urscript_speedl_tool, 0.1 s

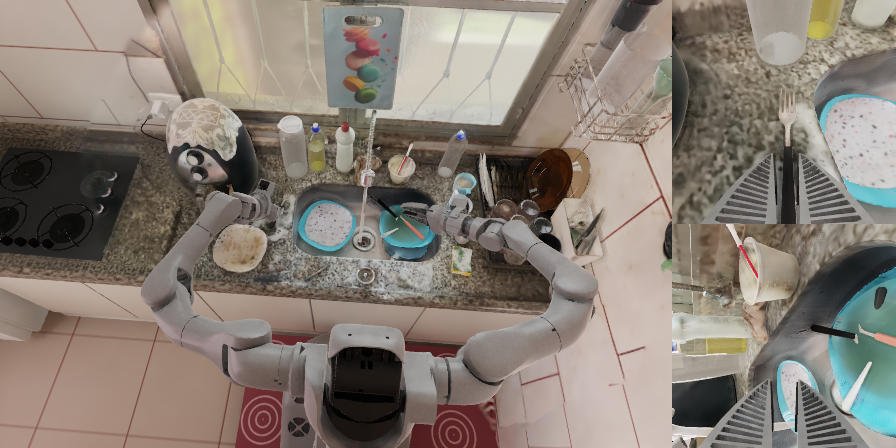R 256 1198 719, -68 49 54, 39 87 -31, 25. L -211 1248 752, 17 85 50, 94 0 -33, 23. Camera 1420, 0 88 48, 100 -1 0

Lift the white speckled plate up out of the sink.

speedl(in_tool([0.000, 0.000, 0.000, 0.00, 0.00, 0.00]), a=5) # right
rq_move(199) # right
speedl(in_tool([0.071, 0.024, -0.095, 0.00, 0.00, 0.00]), a=5) # left
rq_move(204) # left
